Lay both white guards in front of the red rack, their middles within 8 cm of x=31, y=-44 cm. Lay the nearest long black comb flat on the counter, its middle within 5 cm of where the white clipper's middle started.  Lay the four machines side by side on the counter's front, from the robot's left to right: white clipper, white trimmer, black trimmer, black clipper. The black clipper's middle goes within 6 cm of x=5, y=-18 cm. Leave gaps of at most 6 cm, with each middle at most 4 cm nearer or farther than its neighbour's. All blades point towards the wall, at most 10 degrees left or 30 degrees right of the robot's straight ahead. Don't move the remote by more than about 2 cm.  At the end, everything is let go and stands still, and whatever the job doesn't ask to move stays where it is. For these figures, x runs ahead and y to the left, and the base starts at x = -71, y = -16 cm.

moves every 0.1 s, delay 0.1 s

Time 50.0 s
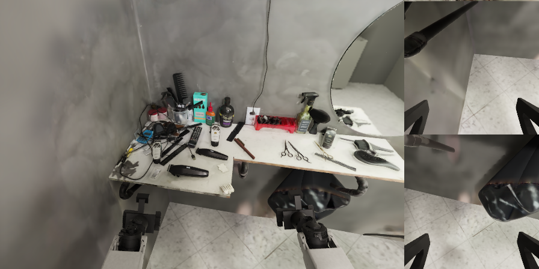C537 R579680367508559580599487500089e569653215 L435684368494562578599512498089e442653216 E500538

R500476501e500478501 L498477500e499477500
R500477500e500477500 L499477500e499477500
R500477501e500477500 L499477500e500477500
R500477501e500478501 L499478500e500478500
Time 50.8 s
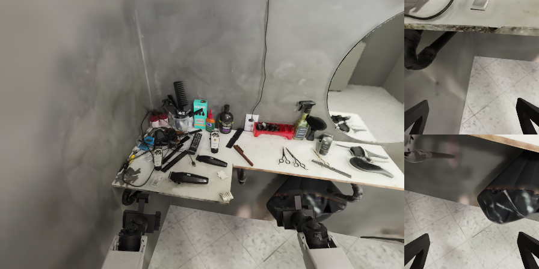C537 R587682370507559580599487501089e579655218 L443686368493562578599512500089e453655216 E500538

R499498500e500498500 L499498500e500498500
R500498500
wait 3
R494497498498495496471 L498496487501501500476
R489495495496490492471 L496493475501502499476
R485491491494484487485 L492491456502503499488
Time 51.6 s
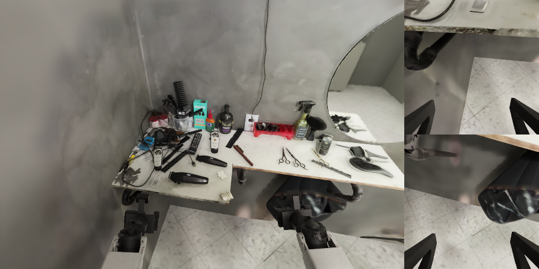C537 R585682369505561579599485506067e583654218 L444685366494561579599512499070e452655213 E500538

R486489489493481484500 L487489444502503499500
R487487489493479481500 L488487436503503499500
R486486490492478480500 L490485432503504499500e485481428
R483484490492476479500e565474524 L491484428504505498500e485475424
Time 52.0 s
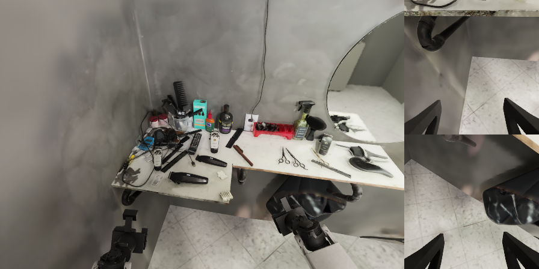C537 R577680364498568573589469532059e600651219 L439680348497558581599510496063e448652195 E500538

R482484490491474478500e566469532 L489482424504505498500e485469420
R481483489491473477500e554471534 L488482425504505499500e487465421
R490486494494482484500e533480524 L491485438503504499500e490468436
R490483496495483486500e518486522 L491483432503505499500e492462431
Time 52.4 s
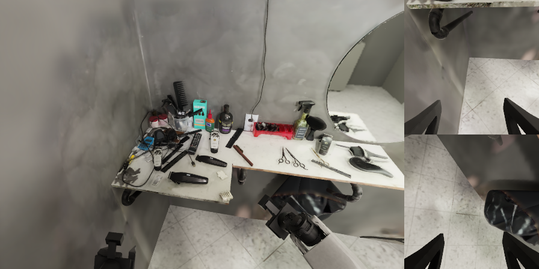C537 R568677359493577563566456561059e617644227 L436676328501555584599508493063e444645174 E500538

R479486493493481486500 L491483433503505499500e495458433
R465489489490477486500 L491484433503505498500e500456435
R460483492490477488500 L494487445502504499500e504463448
R462479495490476487500 L495490457e507470460
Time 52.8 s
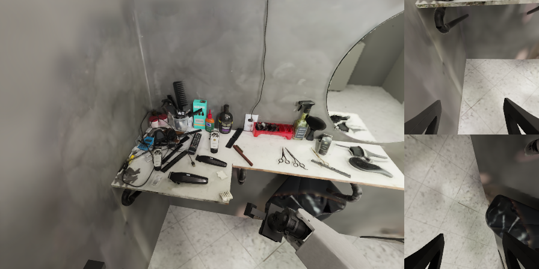C537 R557677353491586549538457582059e624638238 L432671310506551586599508488063e443635156 E500538

R451479493487474488500e494479560 L499495475e509484478
R435481487482470489500e478484565 L501499491
R421483485480470492500e462489567 L502497502
R413483484479471494500e450490569 L501496502
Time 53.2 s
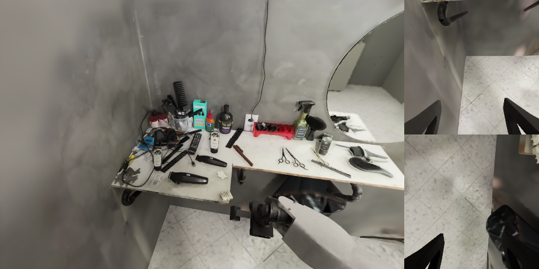C537 R544673349490594533511468594059e624632254 L431670301507552585599507487063e445629147 E500538

R411482486479473496500e443490568 L501497501e512503502
R409482487479475498500e437488565 L501497501e515504502
R423483491483481500500e445488553 L501498501
R439485494487486501500e456487541
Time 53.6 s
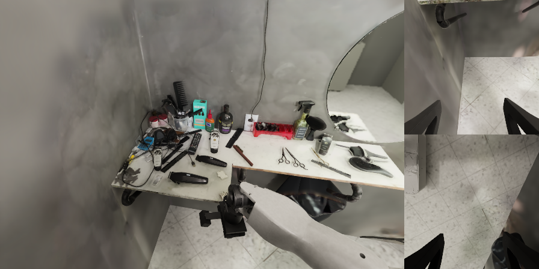C537 R518671342488599505483493598059e610630272 L432670301508551586599507487063e448630148 E500538

R468488502496494501500
R493495504 Le507501501
R505501503 Le508501501
R503501501
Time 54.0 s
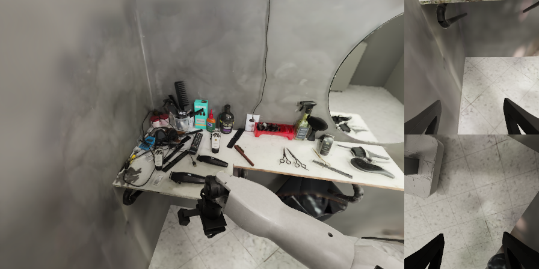C537 R505667341487599496473500596059e599627281 L431669301508551586599508487063e448630148 E500538

hold
hold
hold
hold
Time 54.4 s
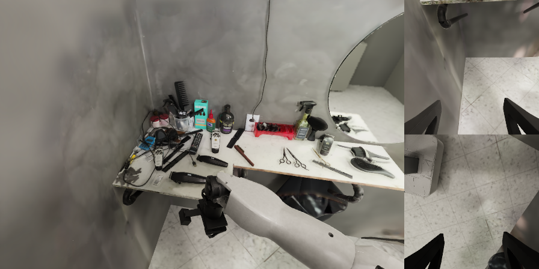C537 R505668341487599496474500596059e600627281 L431669301508551586599507487063e449630148 E500539

hold
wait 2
E472592
E472593
E486546
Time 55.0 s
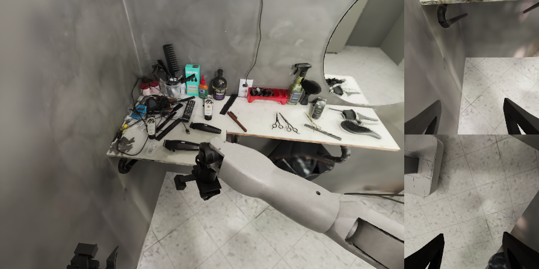C546 R501666340487599496469500595059e598626284 L429668297504551586599507491063e454629145 E497548

E499505
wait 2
B504497502
B508494503
B512492504
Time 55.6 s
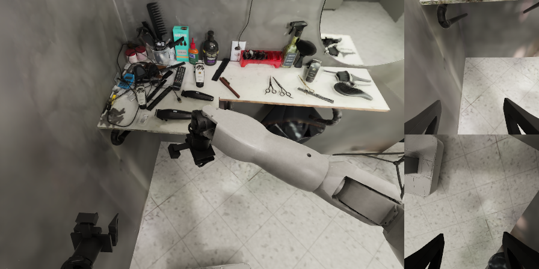C555 R495665335488599495465500594059e594625284 L425667288500551586600507496063e458628137 E495556

B515490504
B516489504
B516489505
B517489505
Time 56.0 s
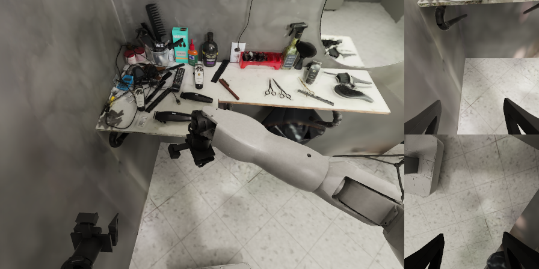C556 R499662330488599495465500594059e598621279 L429663282500551586600507496063e462624132 E495556

B517489505
B517489505
B517489505
B516488505
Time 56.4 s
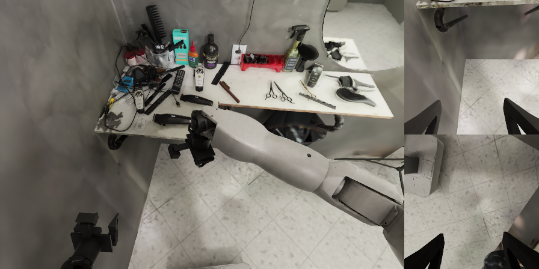C556 R496665334488599495465500593059e595624283 L426666286499551586600507496063e459627136 E495556

B516488505
B516488505
B516489505
B516489505
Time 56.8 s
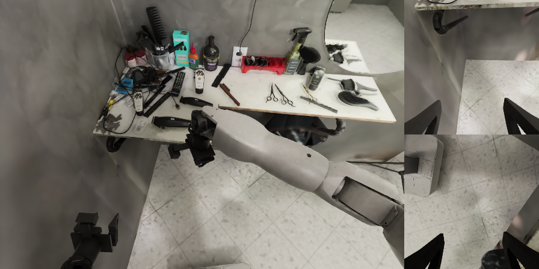C556 R495663334488599495465500593059e595623283 L426665286499551586600507496063e458626136 E495556

B516489505
B516489505
B517489505
B517489505
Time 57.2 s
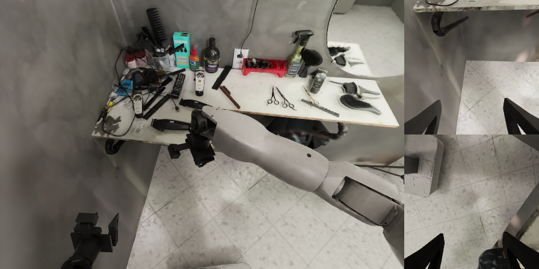C556 R495665334488599495464500593059e595625284 L426666287499551586600507497063e459628136 E495556

B517489505
B516489505
B516489504
B516489505
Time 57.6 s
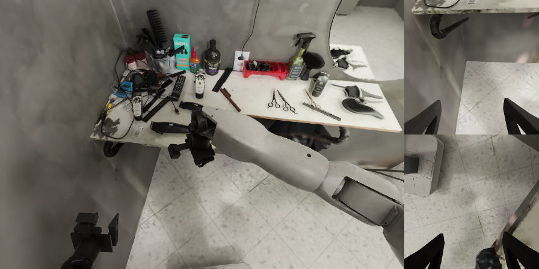C555 R496664334488599495464500593059e595624284 L426666287499551586600507496063e459627137 E495556

B516488505
B517488505
B517488505
B517489505
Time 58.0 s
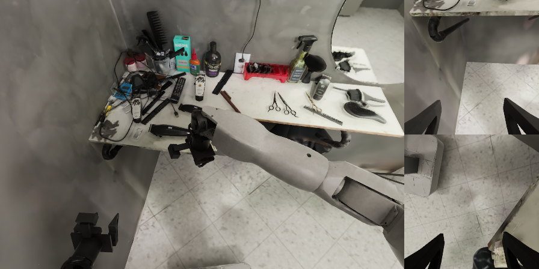C555 R491663336488599495464500593059e591623285 L422664289499551586600507496063e454625138 E495556

B516489504
B516489504
B516489505
B516489505
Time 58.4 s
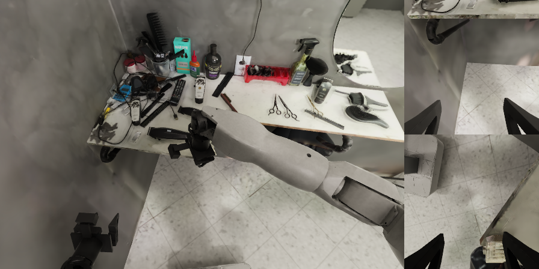C555 R494662334488599495464500593059e594622283 L425663287499551586600507497063e458624136 E495556

B516489505
B516489505
B517488505
B517488505
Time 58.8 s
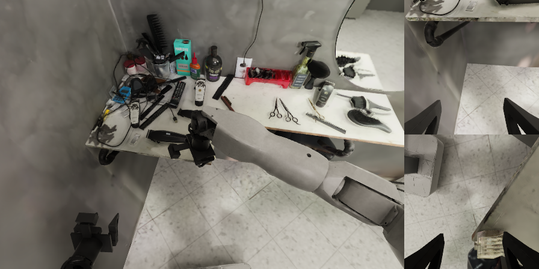C555 R497664337488599495465500594059e597624286 L427665290500551586600507496063e460626140 E495556

B517488505
B516489505
B516489505
B516489505
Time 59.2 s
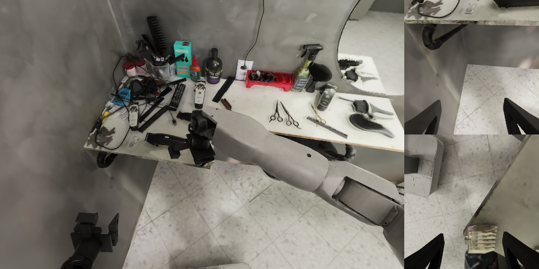C555 R495666336488599495466500594059e594625284 L425667290501551586600507495063e456628139 E495556

B516489505
B516489505
B516489505
B516489505
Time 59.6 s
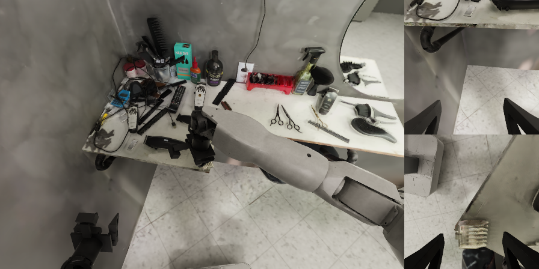C556 R496664333488599495465500594059e595624281 L426666286500551586600507496063e458627135 E495556

B516489504
B517488504
B517488505
B517488505
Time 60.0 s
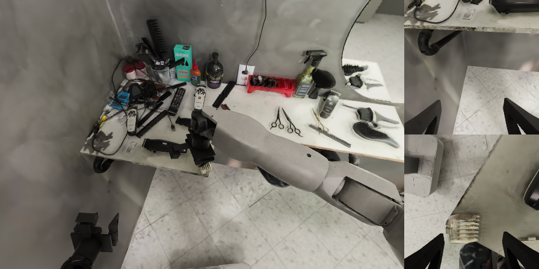C556 R490662336488599495465500594059e589622284 L420663290500551586600507495063e452624139 E495556

B516489505
B516489505
B516489505
B516489505
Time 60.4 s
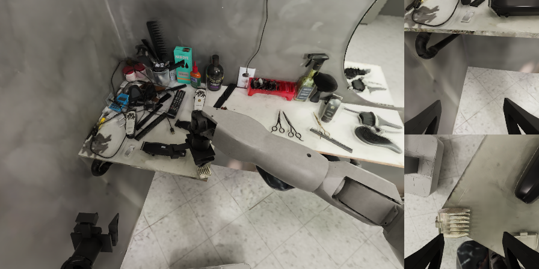C556 R493666334488599495465500594059e592626282 L423667288500551586600507495063e454628137 E495556

B516489505
B516489505
B516489505
B516488504
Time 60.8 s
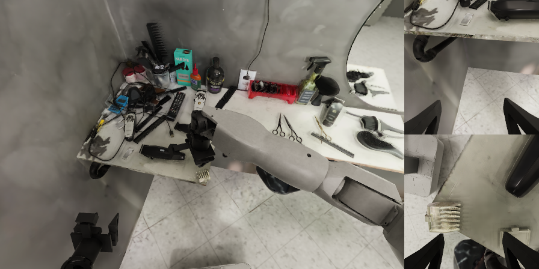C556 R495663335488599495465500594059e595623283 L425665288500551586600507496063e457626138 E495556

B516488505
B517488505
B517489505
B517489505
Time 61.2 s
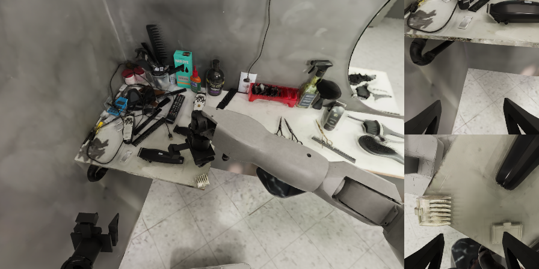C555 R494663336488599495465500594059e593623285 L424665289500551586600507496063e457626138 E495556

B516489505
B516489505
B516489505
B516489505
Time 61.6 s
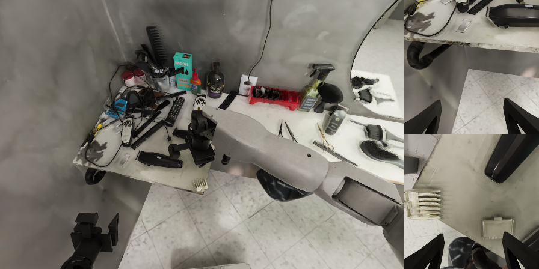C555 R495661339488599495465500594059e595621288 L425662293500551586600507496063e458623142 E495556

B516488505
B516488505
B516488504
B516489504
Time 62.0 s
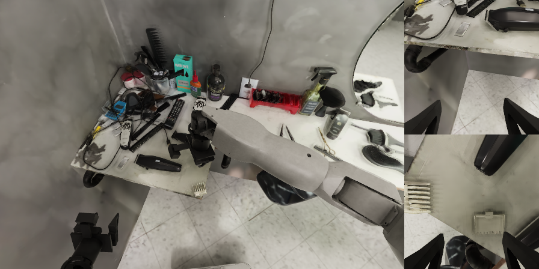C556 R496665333488599495465500594059e595624282 L426666286500551586600507496063e459627136 E495556

B517489505
B517489505
B517489505
B516488505
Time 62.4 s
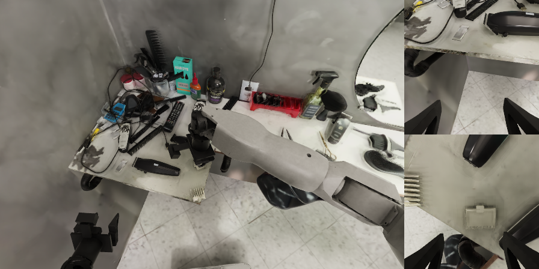C555 R493663337488599495466500594059e592622285 L423664291501551586600507495063e454625140 E495556

B512491503
B508494502
B504497501
hold
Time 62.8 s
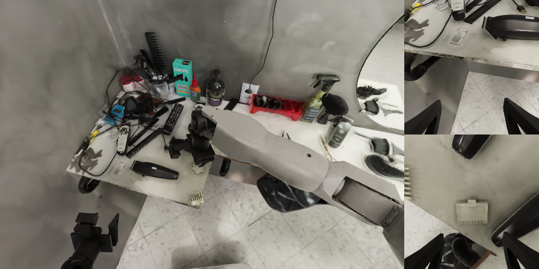C556 R494668334488599495466500594059e593628282 L424669287500551586600507495063e455630136 E495556

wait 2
R500502500
R500505500
R499505499
R499506498e504494504
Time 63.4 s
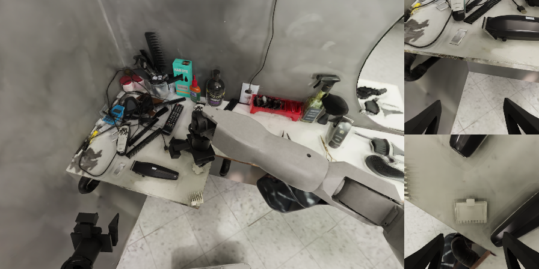C556 R495669334488599495466500594059e593628282 L424669287500551586600507495063e455630136 E495556

R499507498e505493505
R501504500
R502502504
R501504502
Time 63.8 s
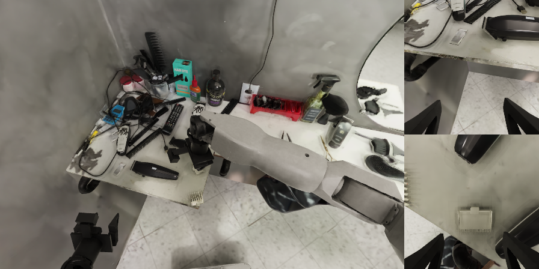C556 R494672332488599494465501594059e594627282 L424669287500551586600507495063e455630136 E495556

R500504500
R499505499e502495504
R499507499e502495504
R501505500
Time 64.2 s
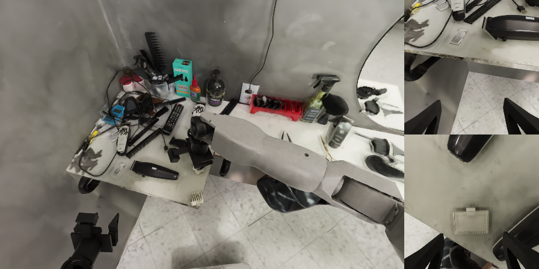C556 R493675332487599495465500594059e594627282 L424669287500551586600507495063e455630136 E495556

R501503503500500500500
R500505501
R499505500
R499506498
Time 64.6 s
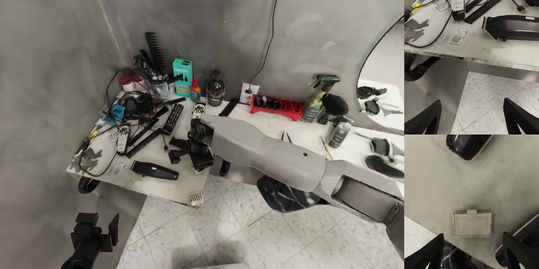C556 R494677333488599495465501594059e594627282 L424669287500551586600507495063e455630136 E495556

R499507498
R499506498
R498505498e500498501
R497506498e500498502
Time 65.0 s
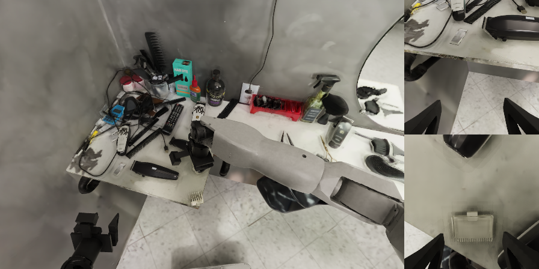C556 R494679333488599495466501594059e594627282 L424669287500551586600507495063e455630136 E495556

R499505499
R500504501500499500500
R499504500
R498504499
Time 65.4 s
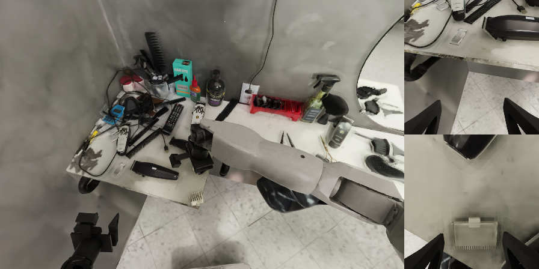C556 R494682332488599495465501594059e594627282 L424669287500551586600507495063e455630136 E495556

R498504499
R498506498
R499506498
R499506498
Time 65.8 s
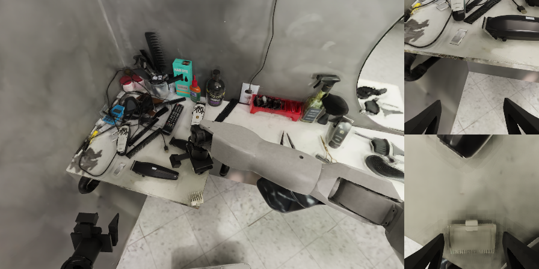C556 R494684333488599495465500594059e594628281 L424669287500551586600507495063e455630136 E495556

R498507498
R498505498
R498505498
R498508498
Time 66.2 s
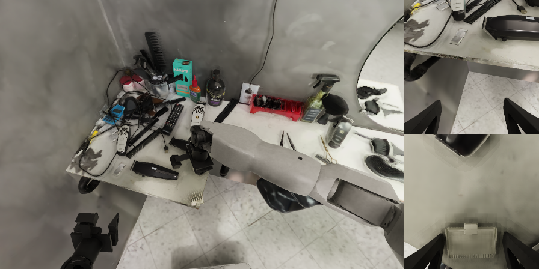C556 R494685333488599495465501594060e593628281 L424669287500551586600507495063e455630136 E495556

R500500500
R500500500
hold
hold
R499501499500500500480
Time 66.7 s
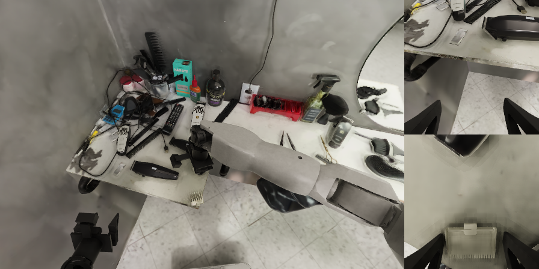C556 R494685333488599494465501594060e593629281 L424669287500551586600507495063e455630136 E495556

R499501499500500500480
R500501501501500500490
R500501502501500500493
R500501502501500500494
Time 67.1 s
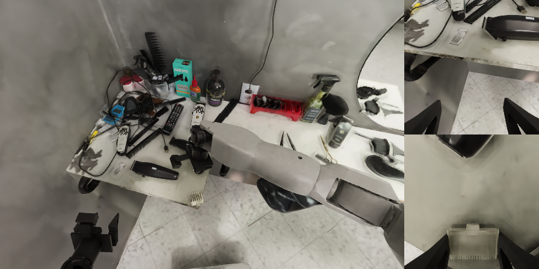C556 R494685333488599493465502594047e593628281 L424669287500551586600507495063e455630136 E495556

R500500502501500500494
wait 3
R500501502
R500490502
R500479501
R500465501
R500456503
R501469506
R501486505
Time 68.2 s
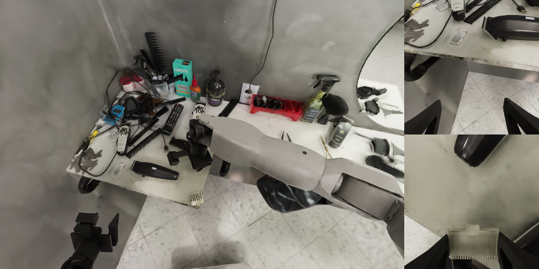C556 R493674332488599494464501593047e594625284 L424669287500551586600507495063e455630136 E495556

R502497500
R502501497
R502499499
R502498500
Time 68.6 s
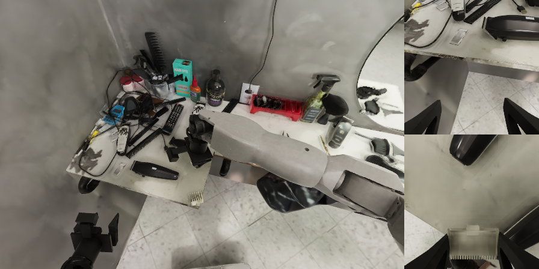C556 R493672333487599495464500593047e595624285 L424669287500551586600507495063e455630136 E495556

R501498499
hold
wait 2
R507498515500500500505
R514498530
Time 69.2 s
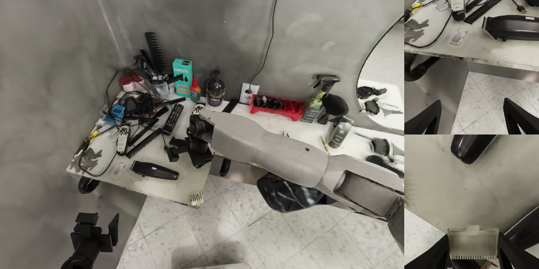C556 R493673333488599494464501593047e595624286 L424669287500551586600507495063e455630136 E495556

R525498547
R533495557
R541495557e514477515
R545497552e517476514
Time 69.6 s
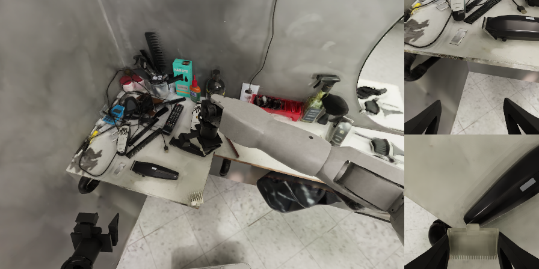C556 R503673350487599493464502593047e597620288 L424669287500551586600507495063e455630136 E495556

R552497546
R555499542
R558501534
R560502532
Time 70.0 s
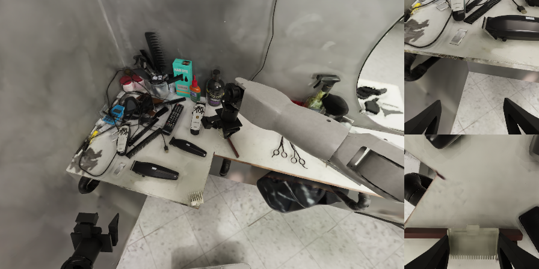C556 R523673367488599494464502593047e604614291 L424669287500551586600507495063e455630136 E495556

R561501530
R561500531
R558499530
R555500529e515484503
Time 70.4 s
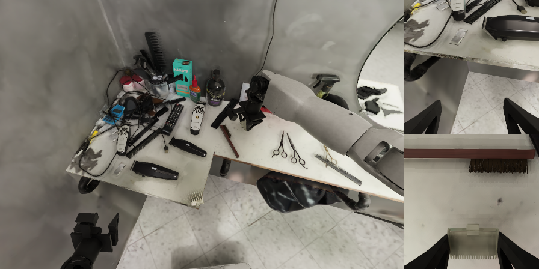C556 R548675377488599493464502593047e612610291 L424669287500551586600507495063e455630136 E495556

R537510520e507490503
R522518513
R506520504
R496519498
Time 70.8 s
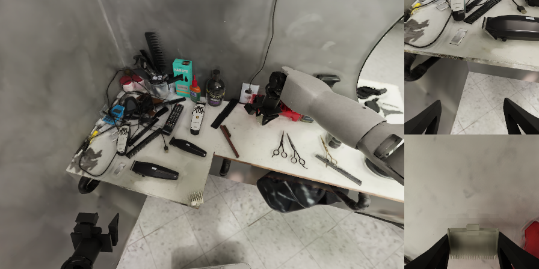C556 R564679385488599495466501594047e615607291 L424669287500551586600507495063e455630136 E495556

R492513498
R495509500
R498505500501500500516
R499502500501500500516
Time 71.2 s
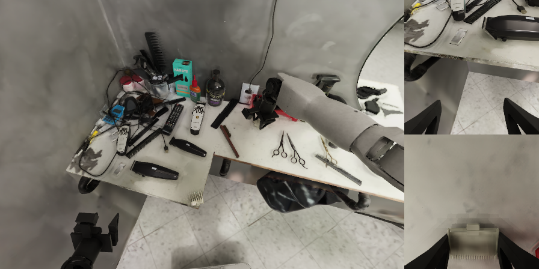C556 R562684385488599494465501594049e612609291 L424669287500551586600507495063e455630136 E495556

R499500500500500500510
hold
R498499501
R499498501
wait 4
R498483499
R497468498500499500500
